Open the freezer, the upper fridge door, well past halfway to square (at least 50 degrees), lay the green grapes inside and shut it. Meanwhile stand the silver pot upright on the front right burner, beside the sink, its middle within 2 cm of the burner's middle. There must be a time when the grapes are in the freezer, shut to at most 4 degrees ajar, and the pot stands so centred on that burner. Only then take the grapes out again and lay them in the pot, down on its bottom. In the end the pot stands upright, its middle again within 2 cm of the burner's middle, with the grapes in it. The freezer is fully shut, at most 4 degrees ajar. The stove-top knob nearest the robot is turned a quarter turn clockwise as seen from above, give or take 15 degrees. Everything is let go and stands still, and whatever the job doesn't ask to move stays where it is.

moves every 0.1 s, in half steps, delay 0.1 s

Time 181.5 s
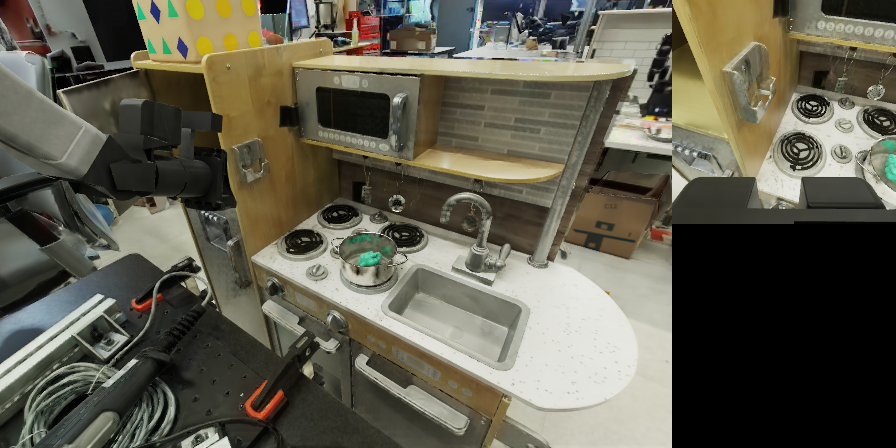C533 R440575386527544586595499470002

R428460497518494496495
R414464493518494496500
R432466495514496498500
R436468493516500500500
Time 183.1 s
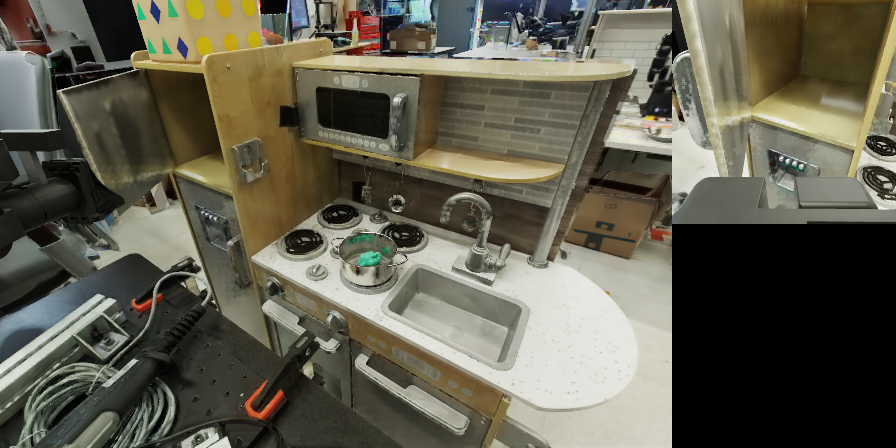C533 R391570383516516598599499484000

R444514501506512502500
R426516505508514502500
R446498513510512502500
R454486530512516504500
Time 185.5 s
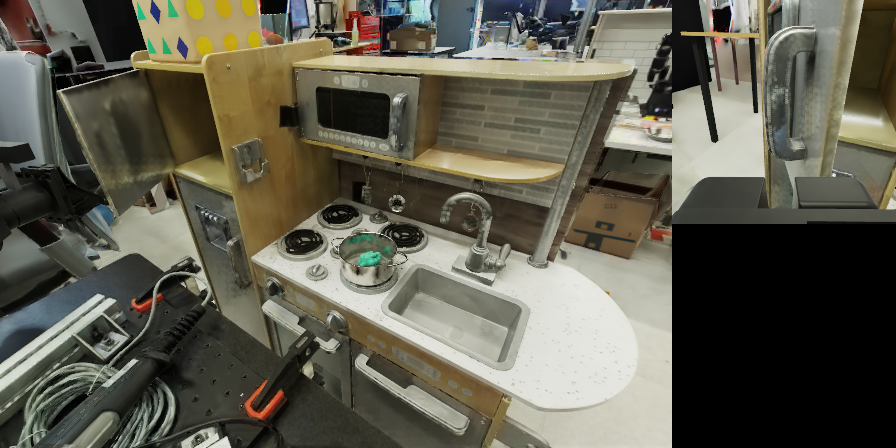C533 R375575397528509596596499472000

R498498502
hold
R518498504
R536498504
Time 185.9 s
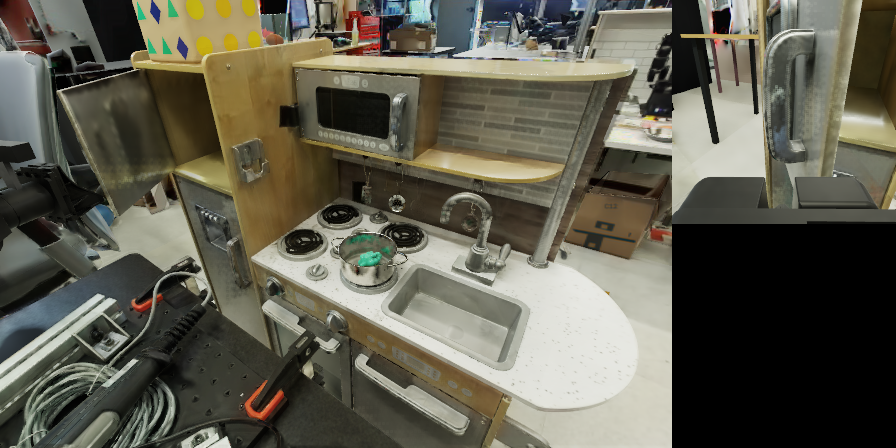C533 R376574398529509595596500471000

R562500505500496498500
R574500501500492498500
R566502495498488498500
R570500495498488496500
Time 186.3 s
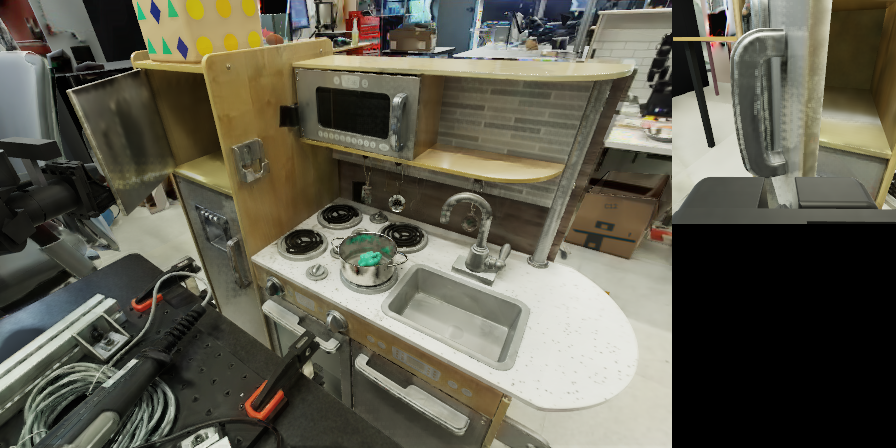C533 R389576400529509595596501471000

R568492497500486496500
R558486499500484496500
R560484503500484494500
R562482509502484494500
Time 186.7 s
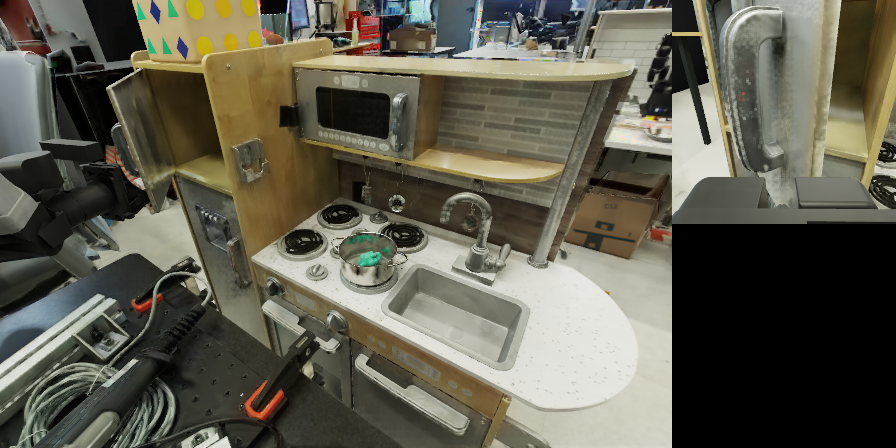C533 R400577401526510596596501473000

R554480509502484494500
R558478517502484494500
R558478529504484494500
R548476531504486494500
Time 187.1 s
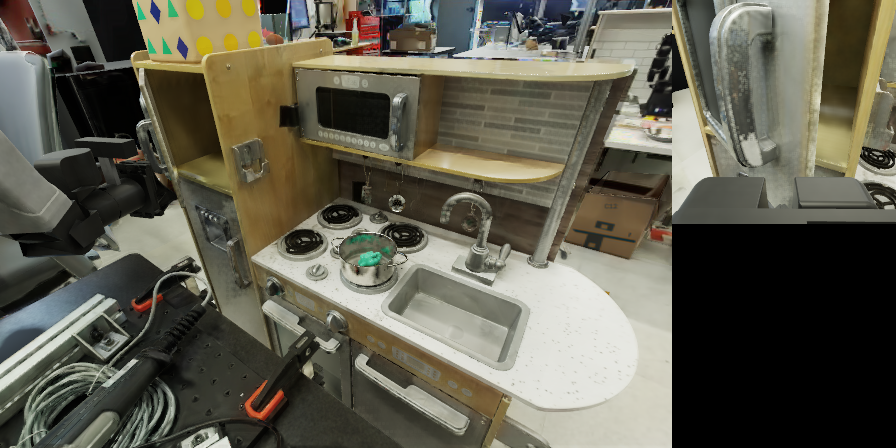C533 R412577403522511597598501478000

R546480536504486494500
R542494538500484494500
R524500528500486496500
R522500526500488496500
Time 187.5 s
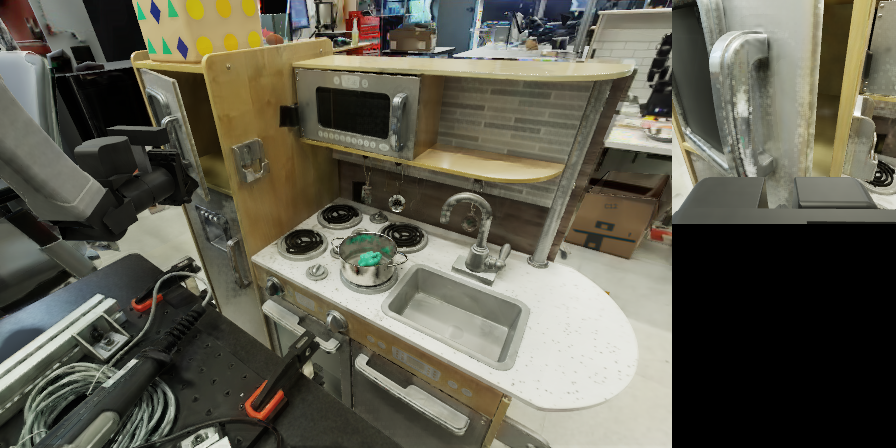C533 R421574409519509598598502481000

R518502526498488496500
R514502522498490494500
R514502520500490494500
R512504518500492494500
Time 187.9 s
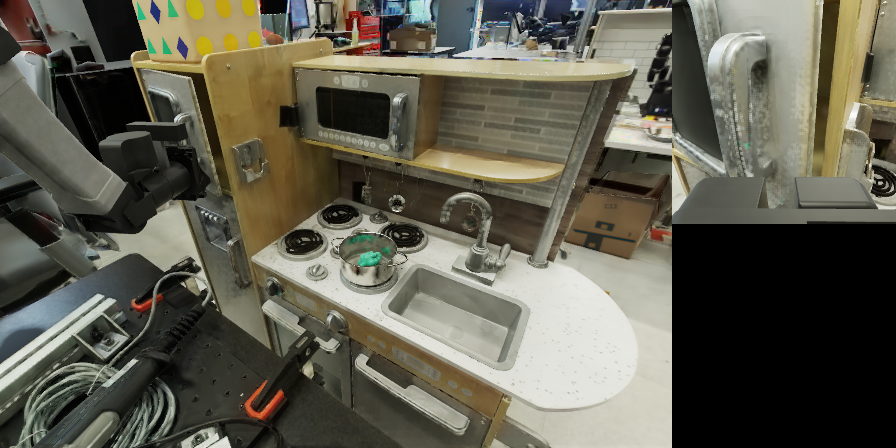C533 R425574413516509598599502484000

R512504518500492496500
R510504516498492496500
R508504514498494496500
R506504514500494496500
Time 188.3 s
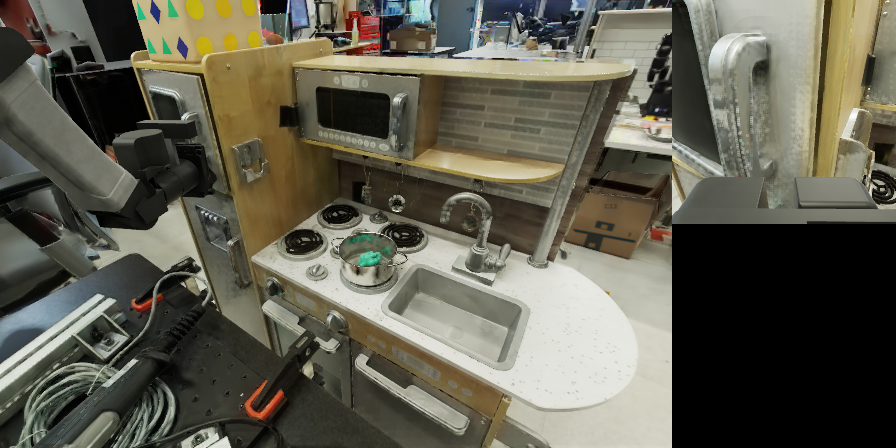C533 R428574416514509599599502485000

R504504510500494496500
R504504510500494496500
R504504510498494496500
R504504508498494494500
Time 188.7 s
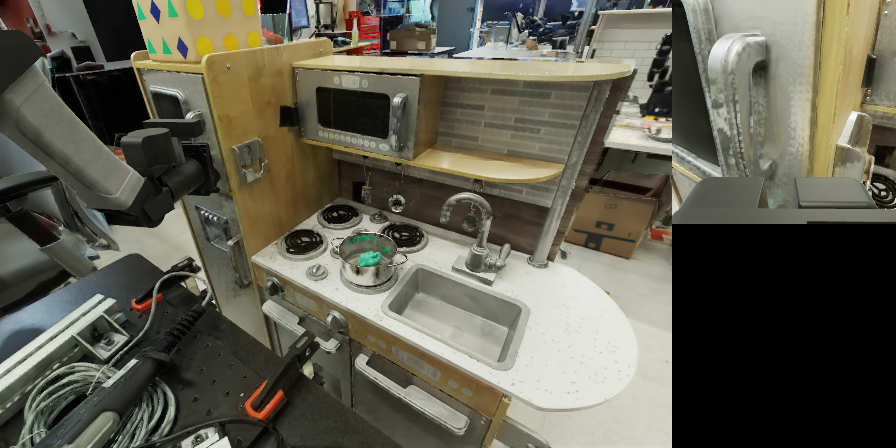C533 R429574417513509599599502486000

R500504504498496494500
R498504502500496496500
R498504502
R498504502
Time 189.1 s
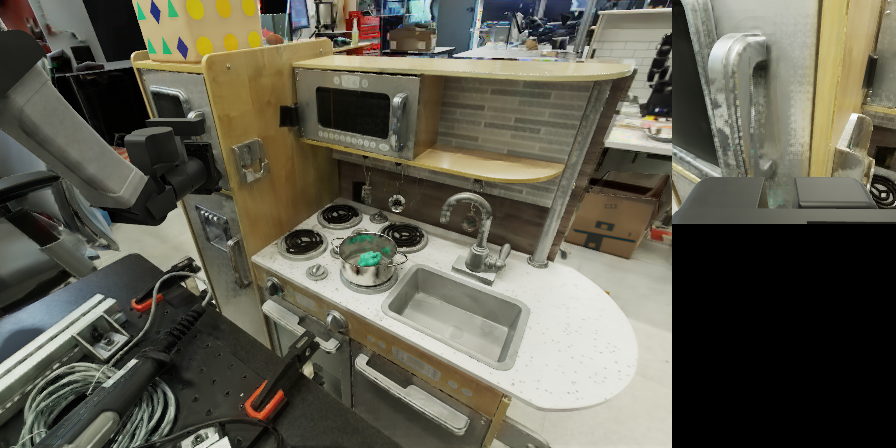C533 R429574418513509599599501487000

R498504502
R498504500
hold
hold
hold
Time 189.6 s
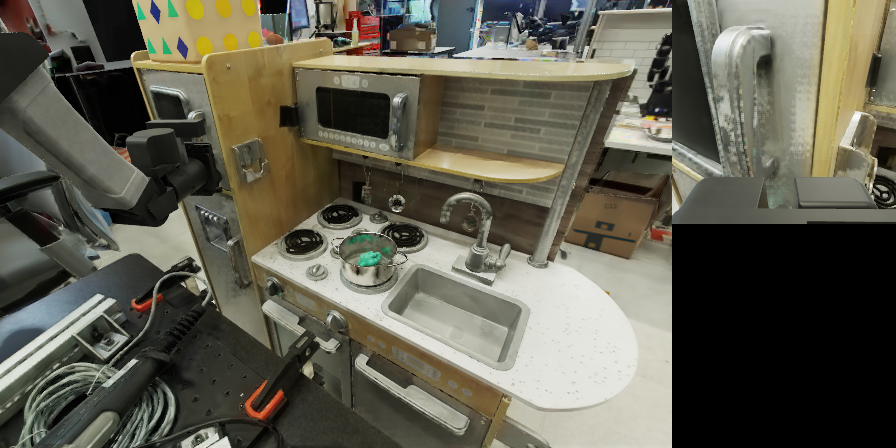C533 R429574418512509599599500488000

hold
R498500484
R496502470
R495506438494504500514
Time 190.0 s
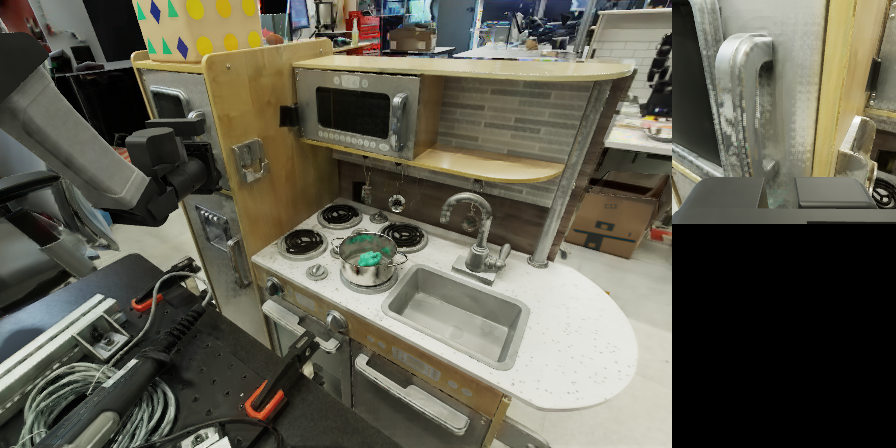C533 R429573417512507599599500488000

R493504414488506502509
R497480432494506502505
R509442448496512502516
R517434450488520504525
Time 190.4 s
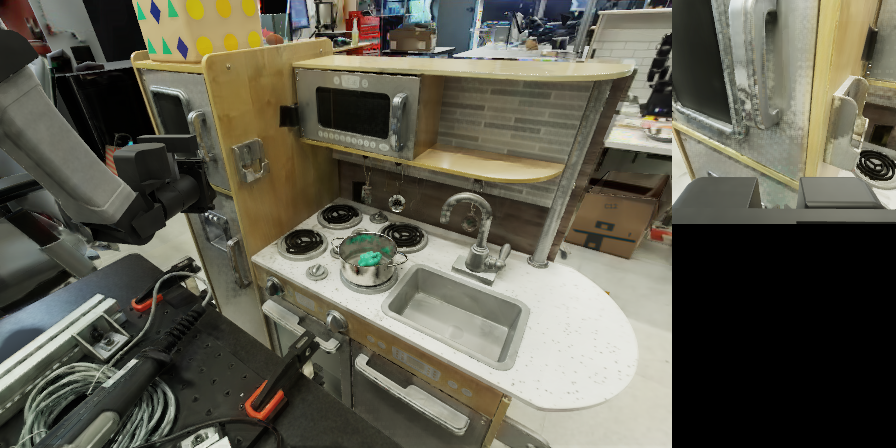C533 R427578407512516598599500488018

R521436440480528508536
R527434438478534508522
R525438438478536508533
R523442438480536508518
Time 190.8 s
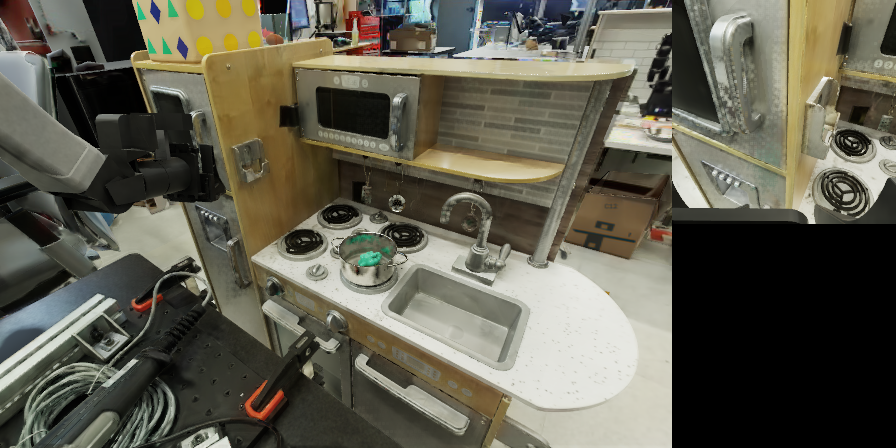C533 R431572398523534591597500476063

R521444448484532508511
R518442460490530506500
R514440478498524504500
R510438490506518502500
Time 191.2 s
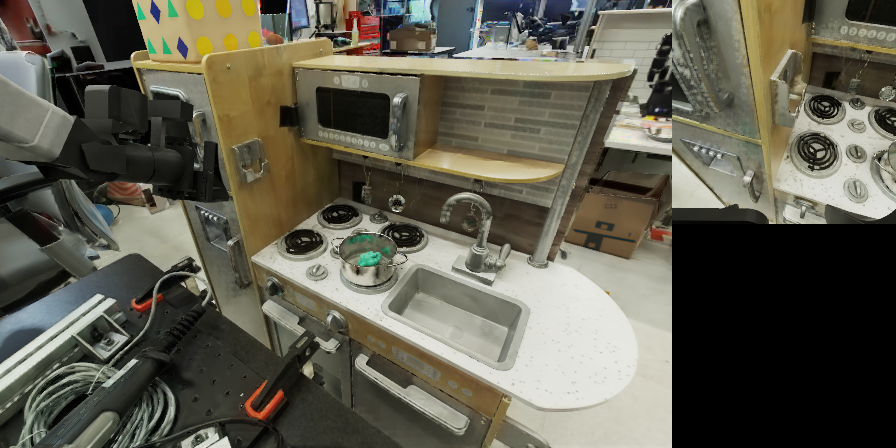C533 R434571389533549581593498464075

R506442498510512500500
R502450500510510500500
R498454500508508500500
R498456500508506500500
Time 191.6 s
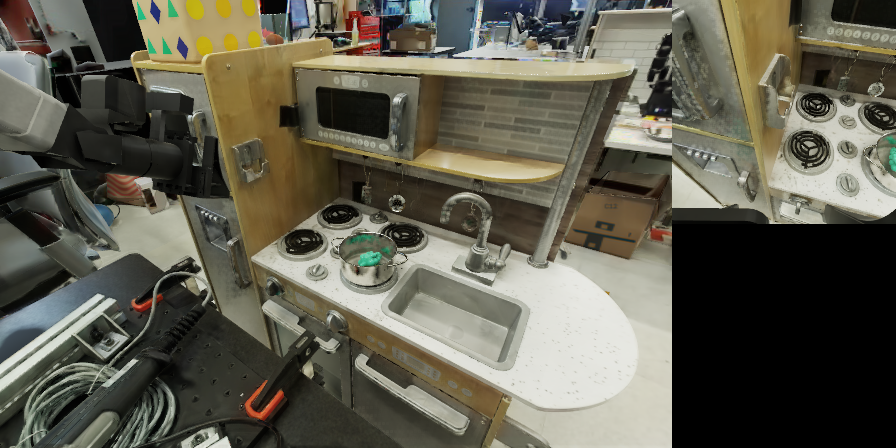C533 R435570388535549580592499460075

R498454502510506498500
R498454504510504498500
R496460504510504498500
R494478502
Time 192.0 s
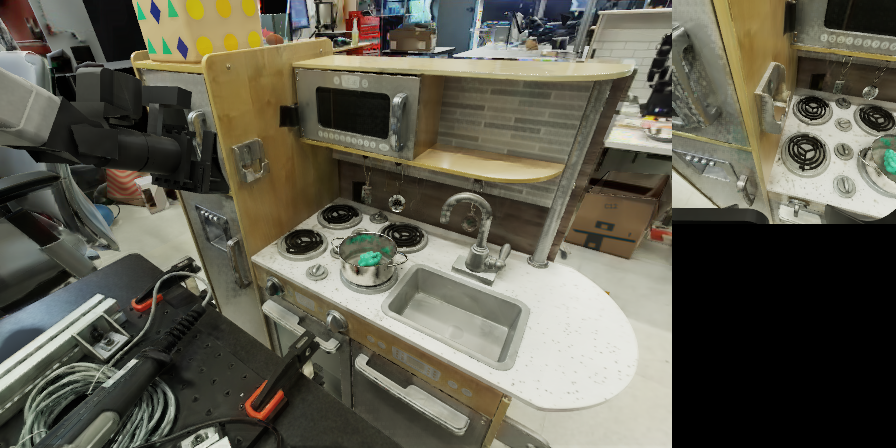C533 R435565389537546581591499458075

R494496500
R496504500
R498504498
R498504498
